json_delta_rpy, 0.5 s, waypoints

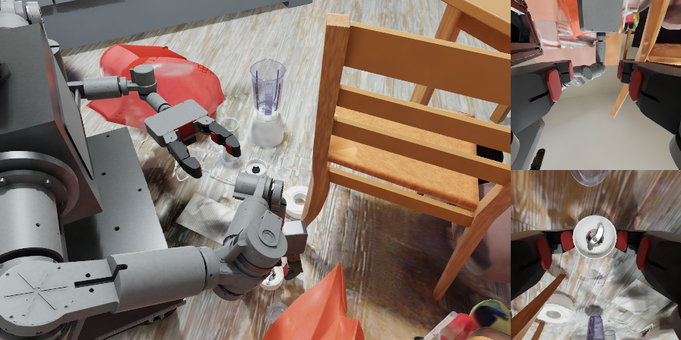R 452 -195 31, -1 2 -100, -95 31 1, 63. L 380 21 405, 22 -97 12, 97 23 5, 106. Camera 190 -667 1179, 27 60 -76, 91 -41 0

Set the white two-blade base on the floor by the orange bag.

{"right": {"position": {"x": 0.3, "y": -0.8, "z": -0.5}, "rotation": {"roll": -0.3, "pitch": 0.1, "yaw": 0.0}, "grip": 0.92}, "left": {"position": {"x": 3.1, "y": -0.4, "z": 0.7}, "rotation": {"roll": -0.1, "pitch": 0.6, "yaw": 0.1}}}
